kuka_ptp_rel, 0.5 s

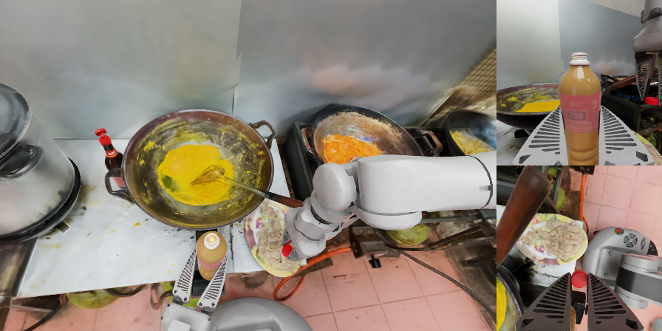R joints 72 -29 -118 -121 -112 62 -39, 387 -67 267, -2 0 -100, -99 -17 2, 28. L joints 109 11 -6 -136 -10 -9 -20, 388 137 263, 91 -40 -7, -40 -91 1, 66. Camera 239 154 885, 55 -20 -81, -14 -98 14

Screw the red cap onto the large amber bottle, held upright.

R: PTP_REL {A1 7.24, A2 4.46, A3 -5.48, A4 4.13, A5 -15.29, A6 -23.57, A7 -15.91}
R: GRIP(0.0)
L: PTP_REL {A1 -10.78, A2 2.86, A3 8.45, A4 7.34, A5 3.54, A6 2.63, A7 -2.81}
L: GRIP(25.5)
